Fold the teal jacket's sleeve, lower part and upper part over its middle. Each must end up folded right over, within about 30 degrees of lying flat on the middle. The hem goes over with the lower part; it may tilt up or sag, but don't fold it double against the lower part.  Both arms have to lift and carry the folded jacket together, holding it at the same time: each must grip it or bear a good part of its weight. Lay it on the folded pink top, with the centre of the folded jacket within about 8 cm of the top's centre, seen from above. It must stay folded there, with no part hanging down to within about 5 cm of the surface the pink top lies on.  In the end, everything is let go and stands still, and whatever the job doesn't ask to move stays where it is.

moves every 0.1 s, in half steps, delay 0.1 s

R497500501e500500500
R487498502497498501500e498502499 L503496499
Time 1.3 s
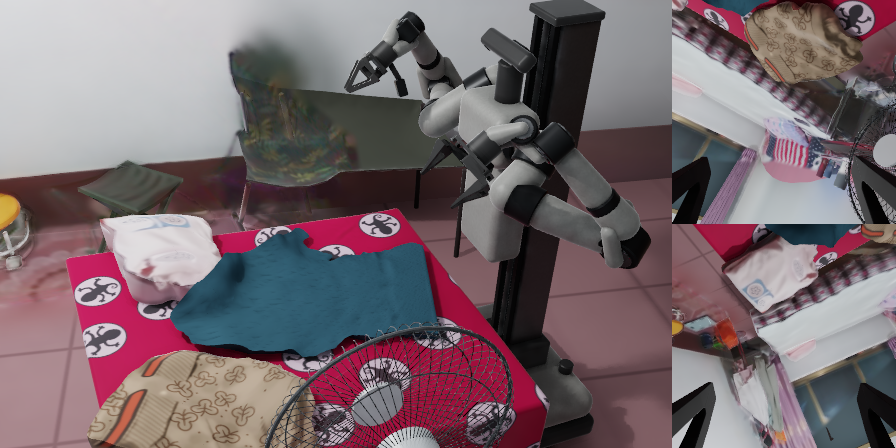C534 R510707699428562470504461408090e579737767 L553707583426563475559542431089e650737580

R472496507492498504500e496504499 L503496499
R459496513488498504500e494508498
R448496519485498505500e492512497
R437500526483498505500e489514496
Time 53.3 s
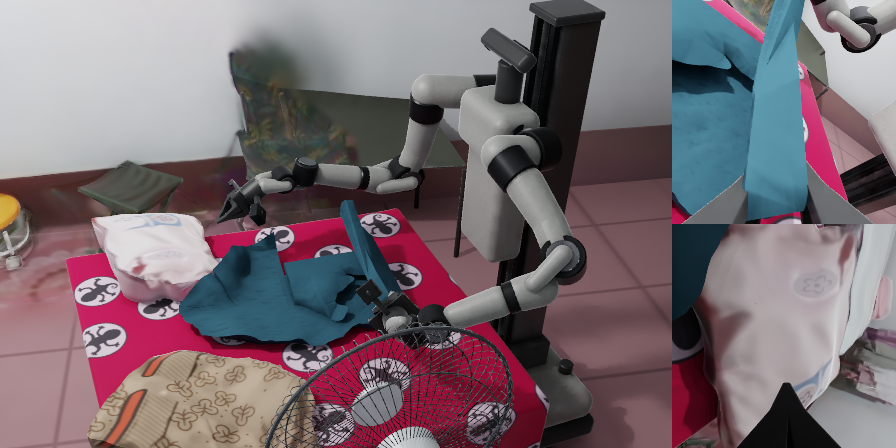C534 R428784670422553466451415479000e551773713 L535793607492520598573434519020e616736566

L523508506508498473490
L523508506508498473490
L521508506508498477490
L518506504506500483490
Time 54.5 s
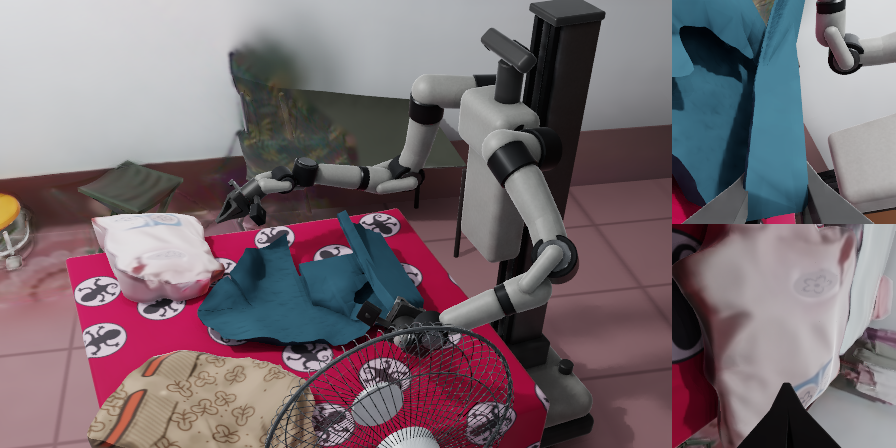C534 R428784670422553466451415479000e551773713 L540797608494512599542410513021e612736566

L502500507
L502500507
L502500505
L501500503
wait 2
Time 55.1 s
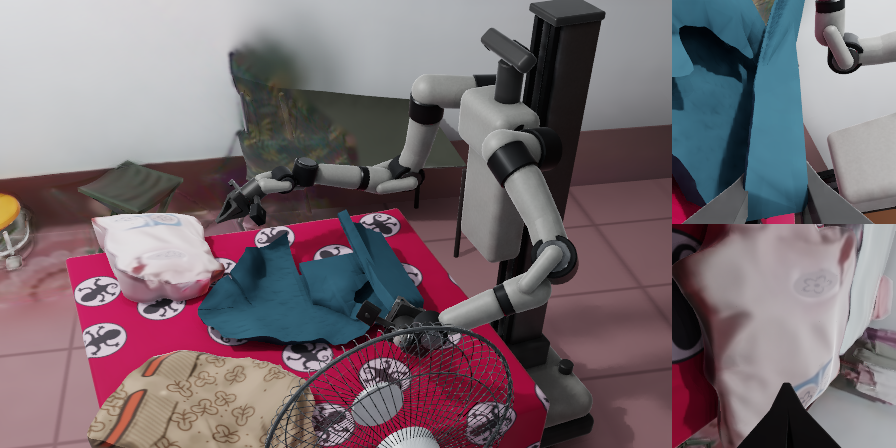C534 R428784670422553466451415479000e551773713 L540797608495512599542410513021e612736566

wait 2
R487504495 L500500500500500500527
R476506489 L500498500500500500527
R457506478 L500498500500500500522
R445502471 L500498500
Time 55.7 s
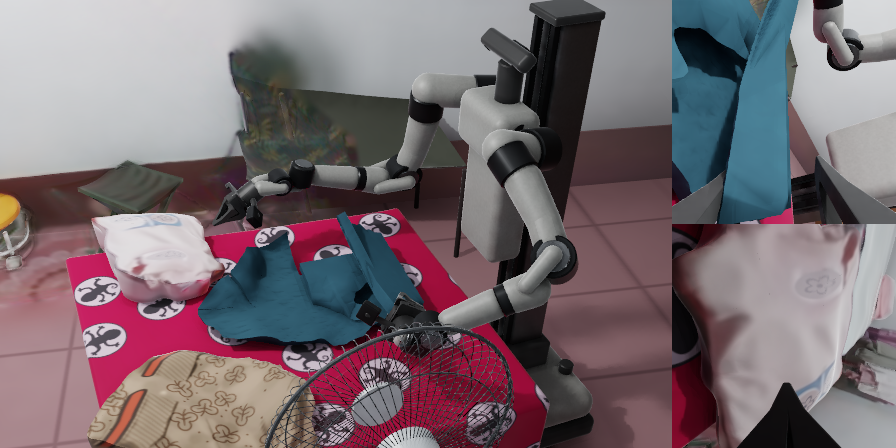C534 R424786668422554467450416479000e548771711 L540797608495511599542410512044e612736566

R439500469 L504496482500498500510
R437498468 L507496464498498499510
R453514470 L506494438498500499506
R468524476 L503492422
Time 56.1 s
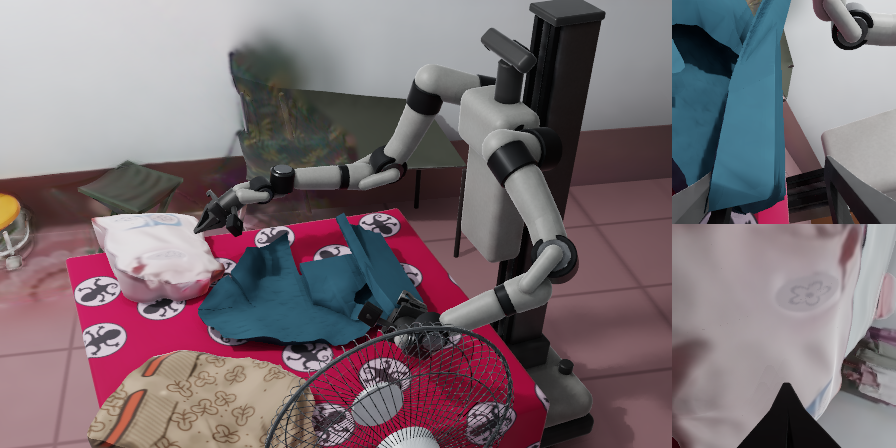C534 R413789664422554468451416480000e538762705 L542796605496509599541409510054e612736566

R481526482 L494490434
R493518491 L472486447494488500500
R498508495 L456488452491480495500e480482497
R499502497 L459490455491480495500e480482497
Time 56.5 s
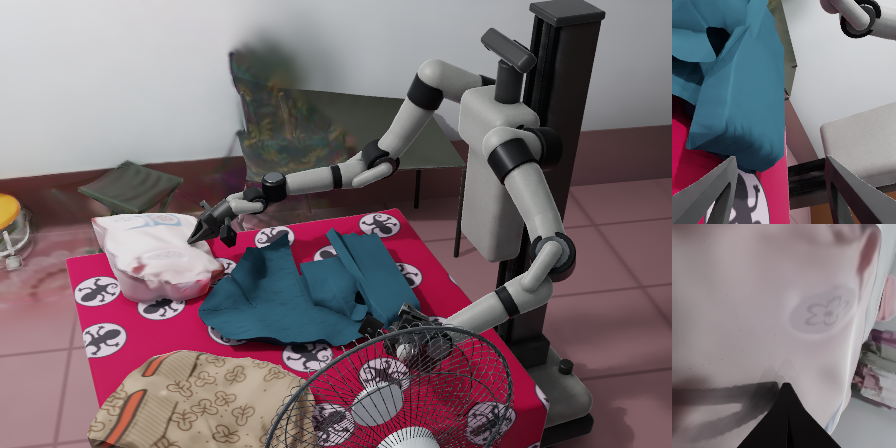C534 R410794661422554467451416479000e533756701 L540795593492512599539409515055e610734565

R501510498 L449486464489480494500
R503514499 L438490471489476490500
R503512499 L448492474492478493500
R503512499 L441484470491478495500
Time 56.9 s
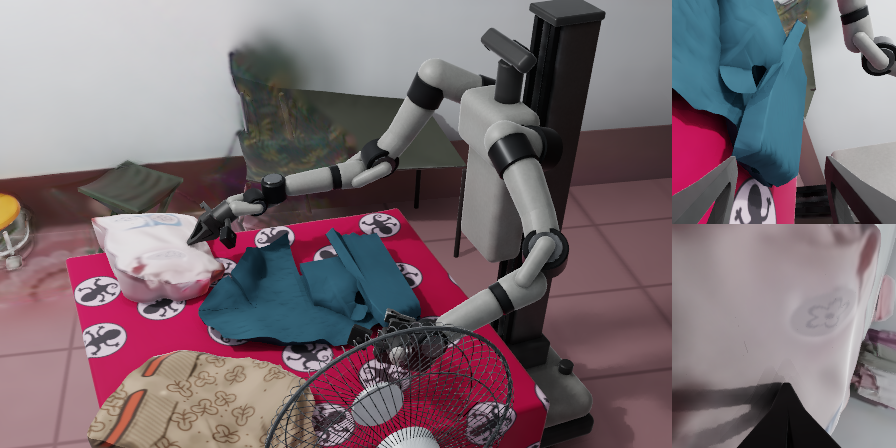C534 R409795661422553467452415479000e532756701 L530793586479520596530408526055e606732565

R503514499 L436488466488474491500
R503512499 L443490475491478495500
R508510496 L439492480491478495500
R512510496 L431502479489474490500
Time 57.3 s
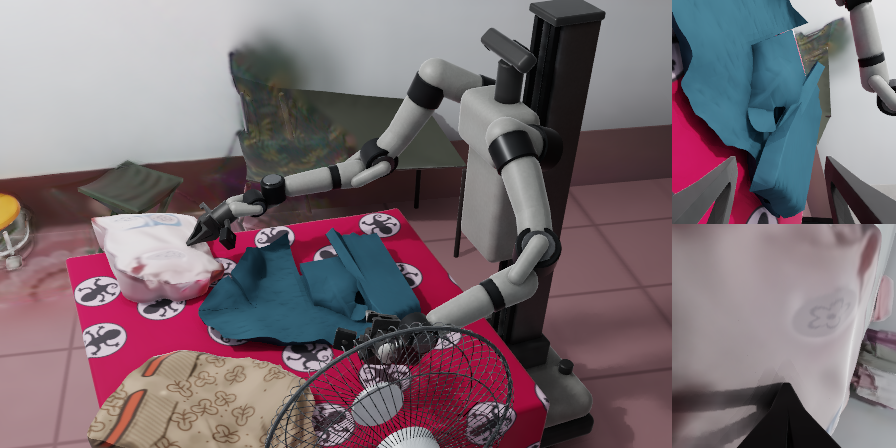C534 R409795661421552467452415479000e532755701 L519791581466528590520409536055e602731566

R513512498 L443502488492480493500
R518514498 L439504499491480495500
R520514497 L434518499489474490500
R517514500 L445516505493478491500
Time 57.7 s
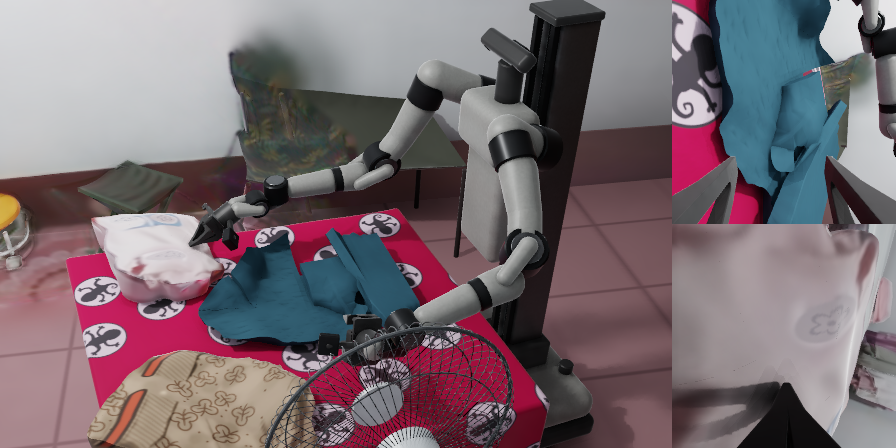C534 R411796659422552466452415479000e534758701 L507793579454537581507411545055e596734568

R517510500 L443516509494480493500
R518508502 L437522503491474490500
R516508504 L448520509495478492500
R512510507 L446520512495480492500
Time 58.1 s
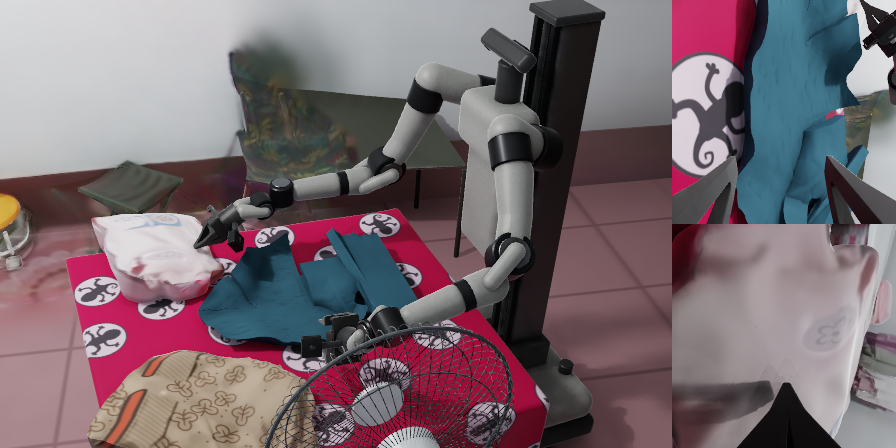C534 R414796658422552466452415479000e537762702 L495796580445545570495414551055e590739572

R511506506 L444528503491476490500
R509506503 L446520508492478493500e472530530
R506490507 L452512508495482496500e475526527
R507476509 L463514503496484494500
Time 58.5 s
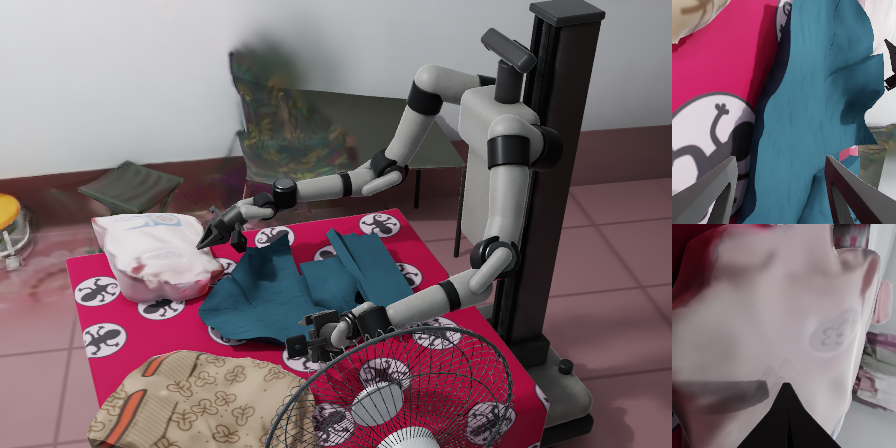C534 R416796658422552466452415479000e539763703 L484800582439552560482418554055e585743577

R504476508 L476514502498488495500
R505482508 L488502498498494499500
R509490510 L497500490
R509488510 L500500489
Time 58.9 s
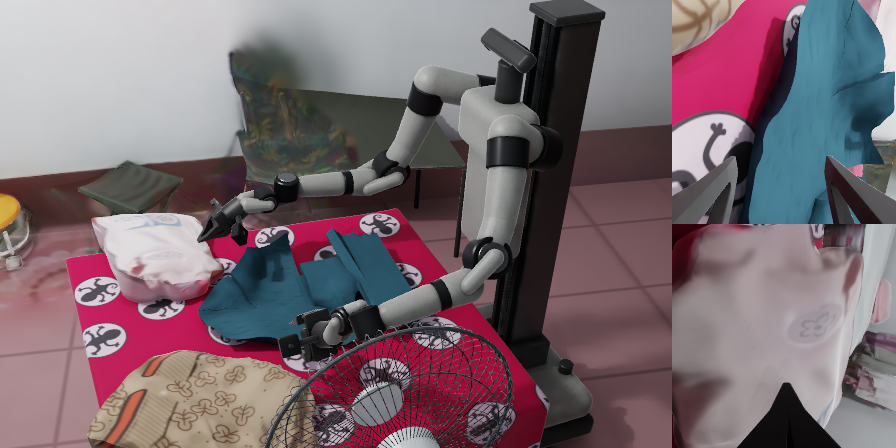C534 R417790658422552466452415479000e540765704 L480803584438555556478419554055e582745579

R507490509 L500500489
R507496509 L500502489
R507498509 L500502489
R508496507 L500502494
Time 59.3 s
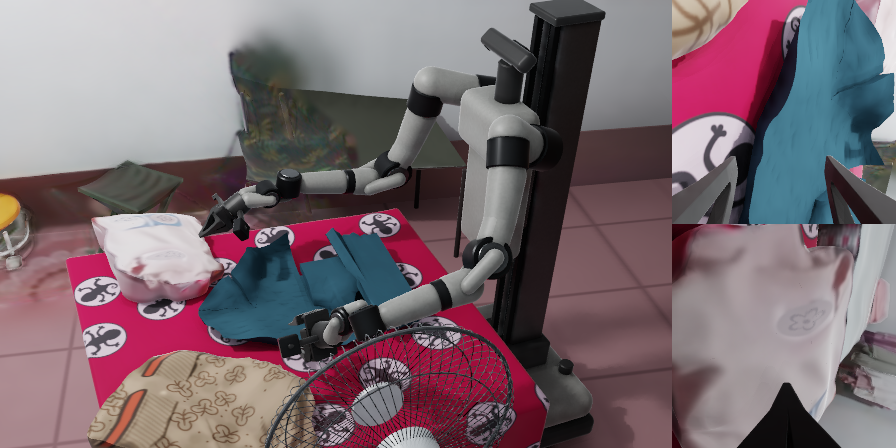C534 R418787659422552466452415479000e542766705 L480802583437555555478419554055e582745579

R508492507 L501502496
R506496507 L501500496
R504504508
R502508507
